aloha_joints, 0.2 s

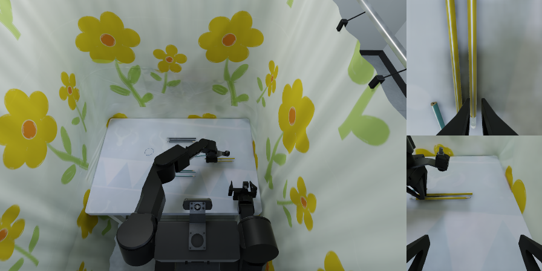R joints 23 2 -5 -123 -5 3 31, 330 -227 104, 94 0 -35, 0 -100 -1, 99. L joints 65 6 -89 38 53 -41 -62, 507 -75 22, 3 -7 -100, -100 0 -3, 12. Camera -105 -10 1269, 54 -1 -84, 0 -100 1
[1.139, 0.097, -1.545, 0.658, 0.932, -0.719, -1.078, 0.12, 0.396, 0.034, -0.094, -2.149, -0.090, 0.057, 0.548, 0.99]

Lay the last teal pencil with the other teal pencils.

[1.172, 0.044, -1.517, 0.714, 0.989, -0.725, -1.145, 0.28, 0.396, 0.034, -0.094, -2.149, -0.090, 0.057, 0.548, 0.99]
